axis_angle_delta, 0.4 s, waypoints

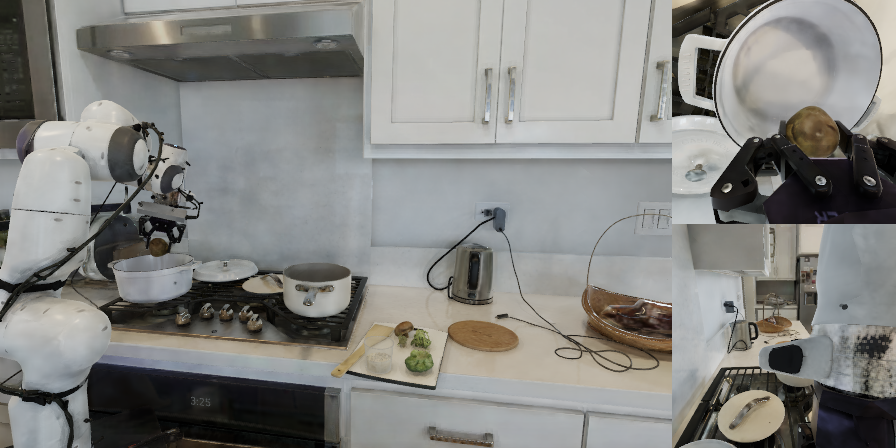R 296 598 191, -15 29 -95, -89 37 25, 59. Camera 53 -810 489, 55 82 -16, 83 -55 0

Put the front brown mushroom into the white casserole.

position: -1.0 2.7 -9.0; rotation: -0.46 -0.66 -0.59 1.5; gripper: 5.8
